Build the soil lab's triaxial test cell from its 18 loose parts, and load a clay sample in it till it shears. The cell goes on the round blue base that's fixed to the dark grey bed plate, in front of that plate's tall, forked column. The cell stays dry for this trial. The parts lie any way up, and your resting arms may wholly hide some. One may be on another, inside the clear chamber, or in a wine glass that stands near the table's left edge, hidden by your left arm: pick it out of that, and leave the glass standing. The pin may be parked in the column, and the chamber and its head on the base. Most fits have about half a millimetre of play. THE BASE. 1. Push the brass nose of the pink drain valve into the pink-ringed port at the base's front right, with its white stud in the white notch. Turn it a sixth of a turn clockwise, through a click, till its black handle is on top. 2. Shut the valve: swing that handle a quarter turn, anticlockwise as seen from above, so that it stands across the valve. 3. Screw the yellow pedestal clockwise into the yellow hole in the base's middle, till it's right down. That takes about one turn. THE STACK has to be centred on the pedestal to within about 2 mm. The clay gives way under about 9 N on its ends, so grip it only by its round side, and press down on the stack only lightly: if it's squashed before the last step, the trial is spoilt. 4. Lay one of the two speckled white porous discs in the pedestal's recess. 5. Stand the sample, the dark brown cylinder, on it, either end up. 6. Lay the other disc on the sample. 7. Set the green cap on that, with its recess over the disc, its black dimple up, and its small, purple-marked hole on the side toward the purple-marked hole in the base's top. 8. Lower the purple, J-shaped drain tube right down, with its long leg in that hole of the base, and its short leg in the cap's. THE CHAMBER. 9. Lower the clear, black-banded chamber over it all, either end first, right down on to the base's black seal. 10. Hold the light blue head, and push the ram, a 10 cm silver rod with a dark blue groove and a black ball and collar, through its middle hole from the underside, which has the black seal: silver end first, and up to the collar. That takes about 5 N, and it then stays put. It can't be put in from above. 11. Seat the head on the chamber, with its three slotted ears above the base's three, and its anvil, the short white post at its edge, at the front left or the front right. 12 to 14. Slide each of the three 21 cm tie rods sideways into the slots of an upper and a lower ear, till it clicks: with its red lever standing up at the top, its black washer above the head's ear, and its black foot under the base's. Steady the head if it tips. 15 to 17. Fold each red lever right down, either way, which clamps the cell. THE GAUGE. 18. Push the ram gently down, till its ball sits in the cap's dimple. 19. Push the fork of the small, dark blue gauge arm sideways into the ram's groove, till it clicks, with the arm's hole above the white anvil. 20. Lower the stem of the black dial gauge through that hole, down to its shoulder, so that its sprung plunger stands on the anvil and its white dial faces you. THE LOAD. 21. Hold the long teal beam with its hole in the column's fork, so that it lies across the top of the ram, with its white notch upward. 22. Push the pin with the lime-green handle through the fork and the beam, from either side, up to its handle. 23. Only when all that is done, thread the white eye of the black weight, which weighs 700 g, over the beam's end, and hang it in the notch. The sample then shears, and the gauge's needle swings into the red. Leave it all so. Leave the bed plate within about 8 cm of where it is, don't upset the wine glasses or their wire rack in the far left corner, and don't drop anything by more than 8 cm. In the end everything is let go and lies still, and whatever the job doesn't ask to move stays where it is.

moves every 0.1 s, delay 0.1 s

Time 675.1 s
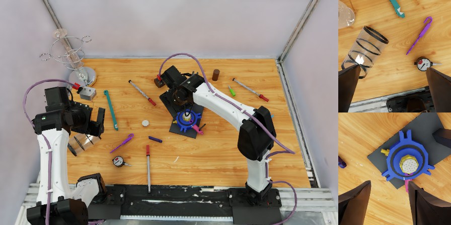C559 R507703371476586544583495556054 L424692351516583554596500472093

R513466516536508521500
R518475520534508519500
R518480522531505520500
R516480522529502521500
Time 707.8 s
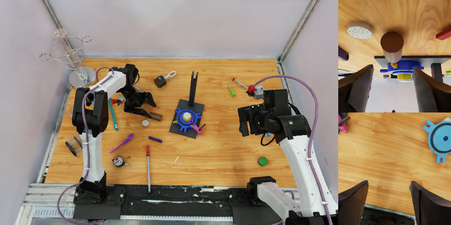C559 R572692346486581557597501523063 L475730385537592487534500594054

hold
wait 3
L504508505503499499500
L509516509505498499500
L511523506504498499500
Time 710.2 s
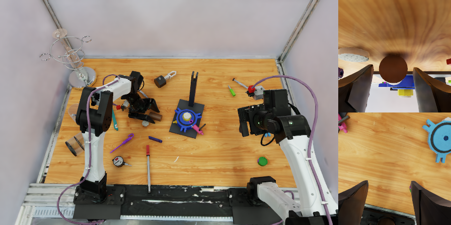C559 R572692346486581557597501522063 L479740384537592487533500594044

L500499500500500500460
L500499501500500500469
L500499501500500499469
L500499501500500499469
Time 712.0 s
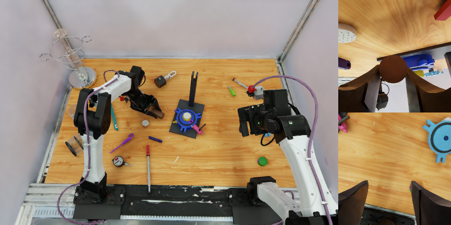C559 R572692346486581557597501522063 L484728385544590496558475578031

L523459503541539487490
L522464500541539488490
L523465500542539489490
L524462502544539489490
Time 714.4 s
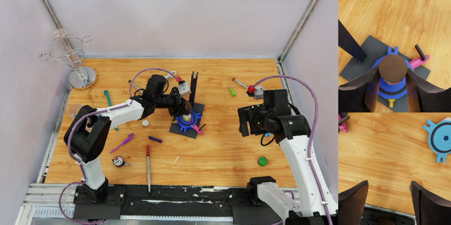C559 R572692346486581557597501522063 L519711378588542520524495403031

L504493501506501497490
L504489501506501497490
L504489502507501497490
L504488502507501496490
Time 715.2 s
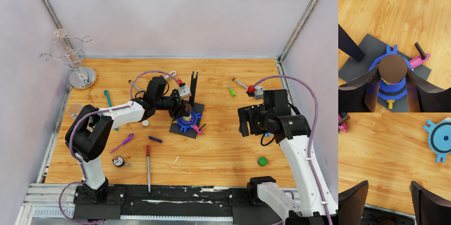C559 R572692346486581557597501522063 L520711378589541520523498403031

L501491501
L500493500
L500493500
L500493500
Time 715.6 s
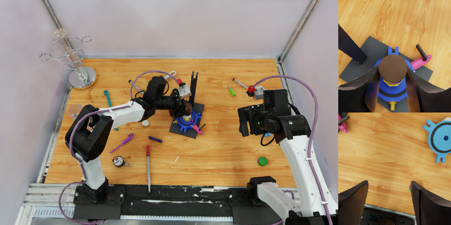C559 R572692346486581557597501522063 L520711379589540520523499403031

L500494500
L500496500
hold
hold
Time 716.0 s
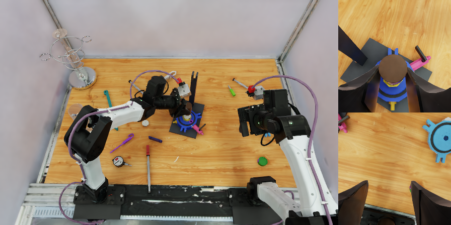C559 R572692346486581557597501522063 L520709378590539520522500402031

hold
hold
hold
hold
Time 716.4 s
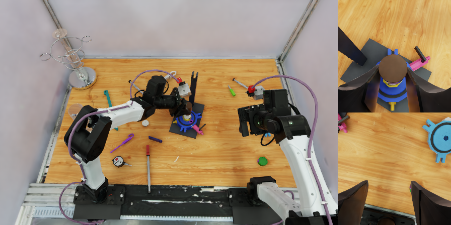C559 R572692346486581557597501522063 L520709378590539520522499402031

hold
hold
L500503504502499499490
L500505508504498498490
L500510507503498498490
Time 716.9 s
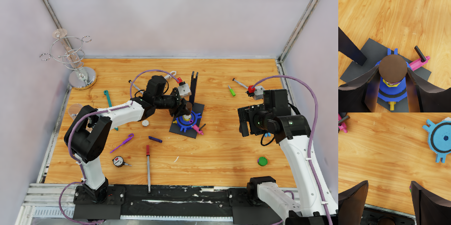C559 R572692346486581557597501522063 L520709379590539520522500402031

L500517506
L498526502499499501490
L496534499497499503490
L495536498495499504490
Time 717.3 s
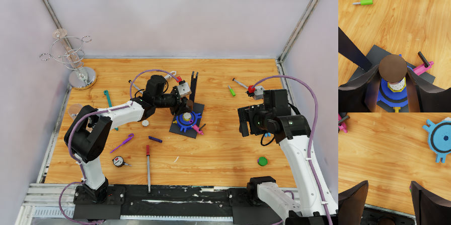C559 R572692346486581557597501522063 L521707380591535522522503402031

L495535497496499504490
L495531498496499503490
L495529499497499503490
L496528499497499502490
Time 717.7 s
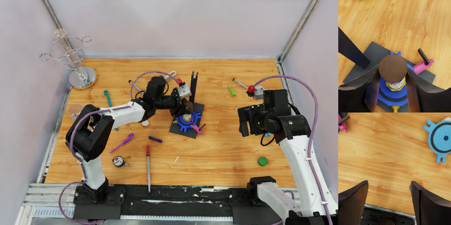C559 R572692346486581557597501522063 L521710380591536521522502402031

L495527499497499503490
L495526498497499503490
L495525498497499503490
L495525499497499503490
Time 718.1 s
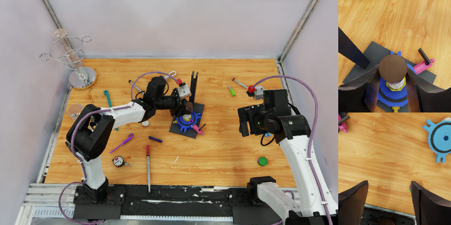C559 R572692346486581557597501522063 L521711380591536521522502402031

L496523499497499503490
L497515500
L498505502
L499497503
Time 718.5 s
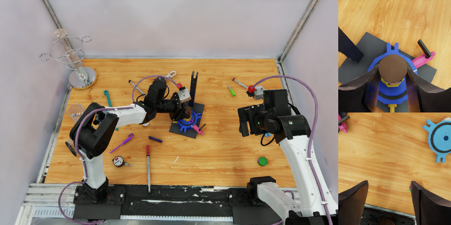C559 R572692346486581557597501522063 L520717379590539520522500402031

L499498503
L498499502
L498499502
L498499502
hold
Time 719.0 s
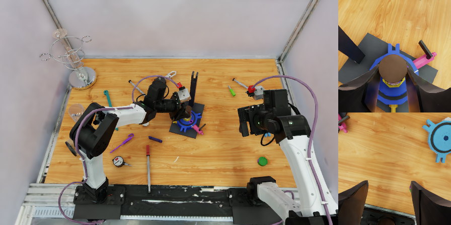C559 R572692346486581557597501522063 L520717379590539520522500402031

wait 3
L501499498
L502500497
L501500497
L502500497
L502499497
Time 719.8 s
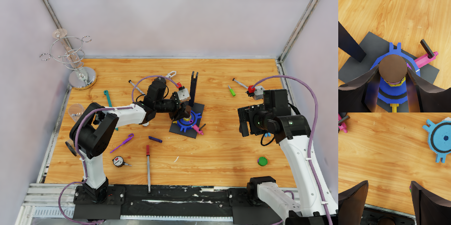C559 R572692346486581557597501522063 L520717379589539521523500403031

L502499497
L502499497
L502499497
L502499497
L502499497
L501499498
hold
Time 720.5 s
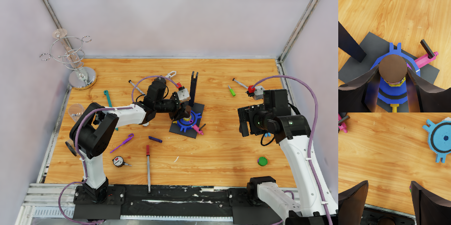C559 R572692346486581557597501522063 L520717379590539521523501403031

L500499498
L501499497
L501499497
L501499498
L501499498
L501499498
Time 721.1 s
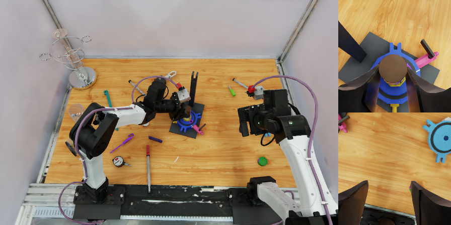C559 R572692346486581557597501522063 L520717379589539522523501403031

L501499498
L501499498
L501499498
hold
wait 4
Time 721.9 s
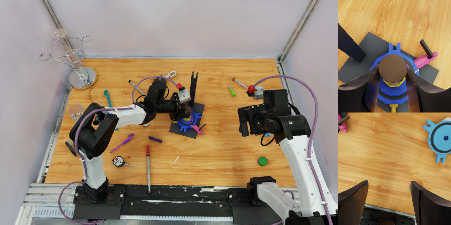C559 R572692346486581557597501522063 L520717379589539522523501403031

L500499500500501500532
L500500500500501500532
L500499500501501499530
hold
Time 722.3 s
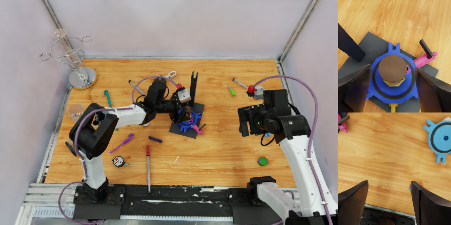C559 R572692346486581557597501522063 L520717379589540522523501403062

hold
hold
hold
hold
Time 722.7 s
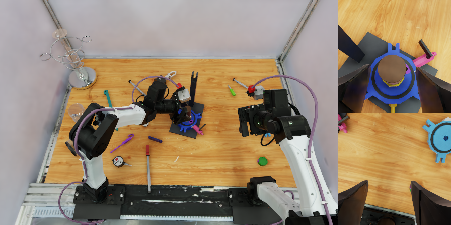C559 R572692346486581557597501522063 L520717379590539521522500403062

hold
hold
hold
hold
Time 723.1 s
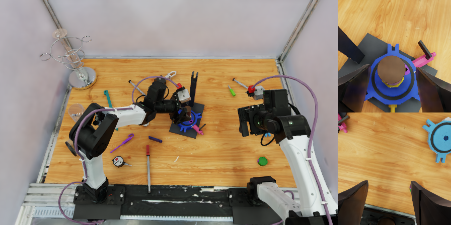C559 R572692346486581557597501522063 L520717379590538521522501402062

L495503496499502501491
L491505491498504501491
L477510486497504503493
L464513485497503505500
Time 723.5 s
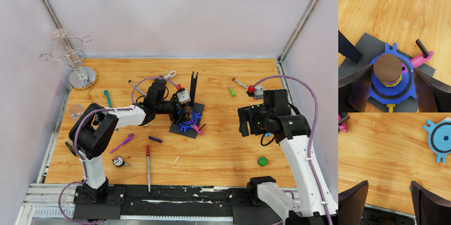C559 R572692346486581557597501522063 L519718376591539518519500402054

L447516491498498511500
L438519496500496517500
L438518495501498523500
L440519493501500528500
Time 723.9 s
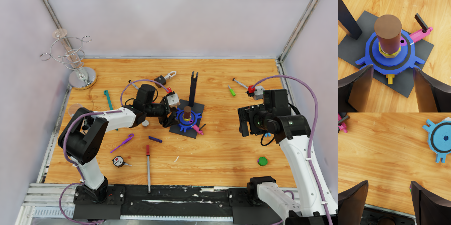C559 R572692346486581557597501522063 L504719375586546520521503402054

L444518490500504531500
L446516491499506533500
L448509494499510533500
L447505494498513534500
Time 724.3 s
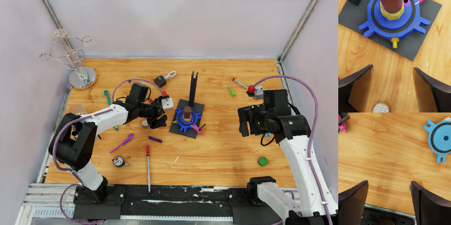C559 R572692346486581557597501522063 L492722373573566518515511402054

L447505492496517534500
L446506489493520534500
L445512489489523533500
L444518487486525533500
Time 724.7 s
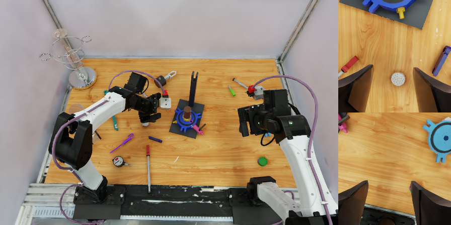C559 R572692346486581557597501522063 L481718375557581511496516401054

L447522489485524529500
L451524491486522524500
L465526501492516516500
L478528512498511509500
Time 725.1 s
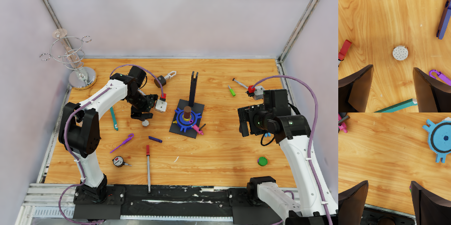C559 R572692346486581557597501522063 L470722377540592496474507404054

L488525503496506505500
L493521493493503504500
L493516489491501504500
L493514487491500504500
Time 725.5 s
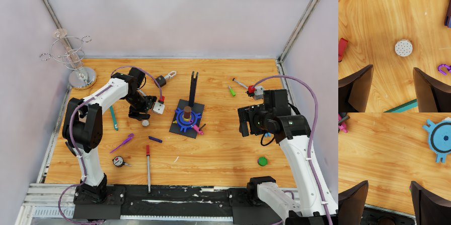C559 R572692346486581557597501522063 L469726379539592496470508405054

L493514487491500504500
L493514488491500504500
L493513488491500504500
L493513488491500504500
L493511489492500503500
L494505491495500502500
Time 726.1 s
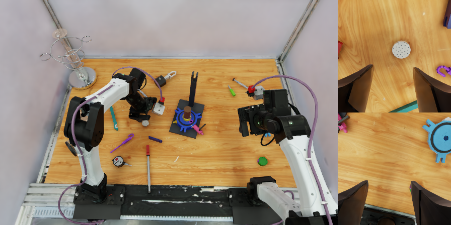C559 R572692346486581557597501522063 L469729377537593491470503405054

L496500496
L497499499
L498498501
L498498502
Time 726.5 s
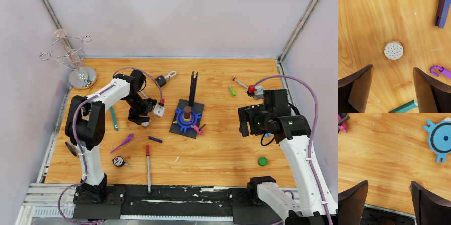C559 R572692346486581557597501522063 L468730376536593488470500405054

L499498502
L500499502
L501499501
L501499501
L501499501
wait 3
L505507504503500500500
L510514509505499499500
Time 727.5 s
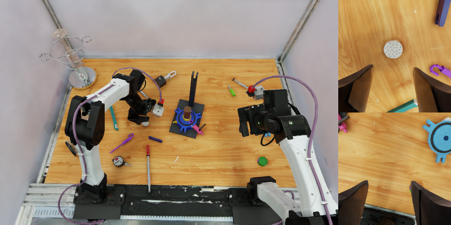C559 R572692346486581557597501522063 L467730376536593489470500405054

L513522506504499499500
L514526503
L512525496499500501500
L510525491496500502500
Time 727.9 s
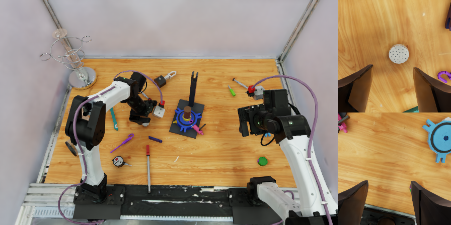C559 R572692346486581557597501522063 L469734377537593493469505405054

L506520492496500502500
L504515493496499502500
L503511495497499501500
L503510496497499501500
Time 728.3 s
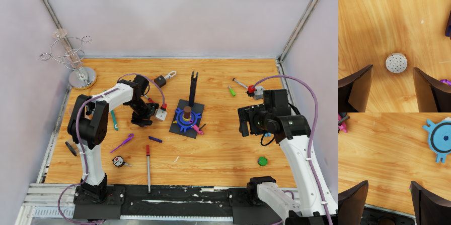C559 R572692346486581557597501522063 L470737376536593491469503405054

L503510496497499501500
L503510496497499501500
L503509496
L502505497
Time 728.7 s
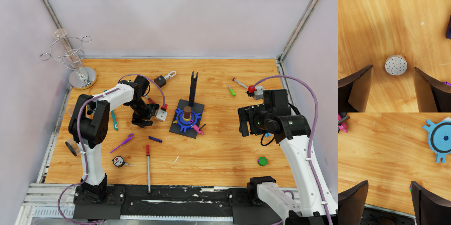C559 R572692346486581557597501522063 L471739376536593490469501405054

L501502498
hold
hold
hold
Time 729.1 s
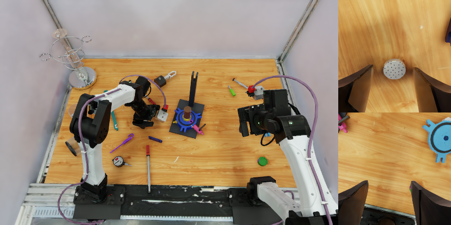C559 R572692346486581557597501522063 L471739375535593489470500405054

L499499500500500500460
L499500500500500500460
L499500500500500500460
L500500500500500500470
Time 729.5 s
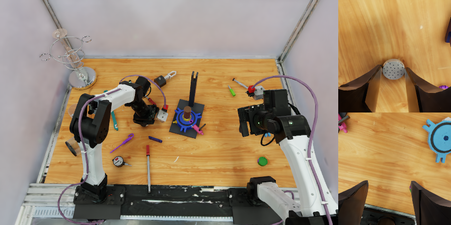C559 R572692346486581557597501522063 L471739375535593489470500405030

L500499500500500500470
L500499500500500500470
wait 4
L497496493497500501490
L494493486494499503490
L493484486493498504490
L492474486493497505490
L497460489495494506490
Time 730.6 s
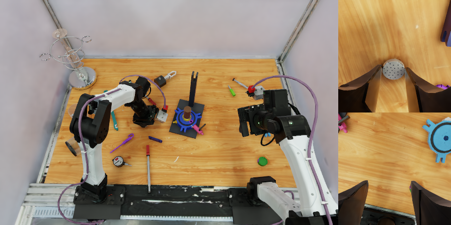C559 R572692346486581557597501522063 L470739372533593485471495404030

L503447495499491506490
L513438496501486507490
L519432495503482507490
L525434494503475507490
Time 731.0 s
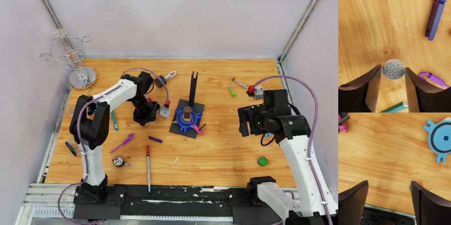C559 R572692346486581557597501522063 L473726372528595487480492402030

L527440492503471507490
L530446491504466506490
L532451492505464505490
L538455497507461500490
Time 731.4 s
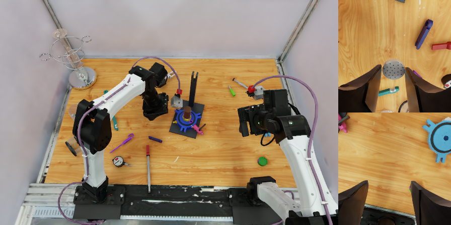C559 R572692346486581557597501522063 L484712370524597496504495400030

L543458503510460496490
L546464506510459493490
L549470508509460491490
L547479508506463492490
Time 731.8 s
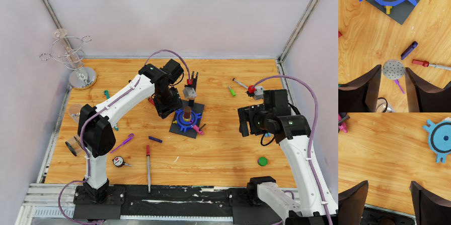C559 R572692346486581557597501522063 L497701368525596512537502407031

L544488507503467494490
L540497512501475496490
L538500517500482496490
L530503523500490497490
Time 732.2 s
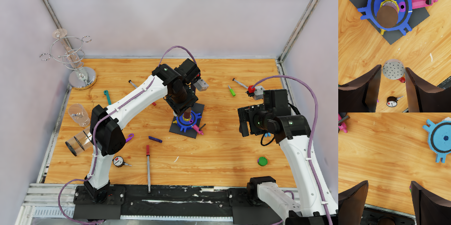C559 R572692346486581557597501522063 L511701370525595518558500418031

L522505526500496497490
L516501526503498496490
L515497526506499495490
L509493522506499495490
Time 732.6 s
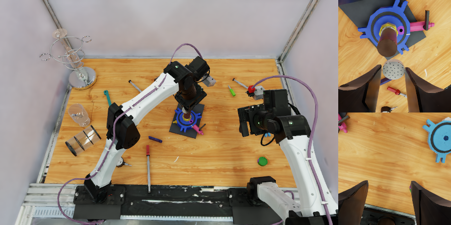C559 R572692346486581557597501522063 L518704375526595518560499420031

L506490518506499495490
L503491515505499496490
L502492514504499496490
L502492514504499496490
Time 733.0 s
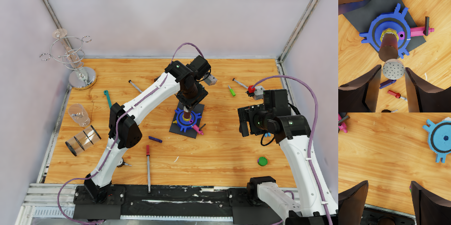C559 R572692346486581557597501522063 L519704377527594519560499420031

L502492514505499496490
L502492512504499497490
L503495509503499497490
L503495504
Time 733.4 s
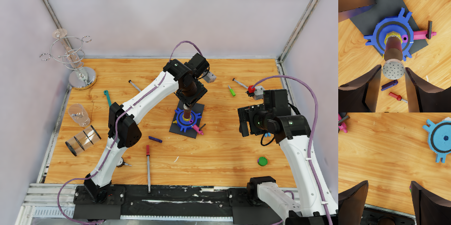C559 R572692346486581557597501522063 L519702380529593523562500421031

L502499501
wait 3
L501505500500501501490
L503509500
L504512501
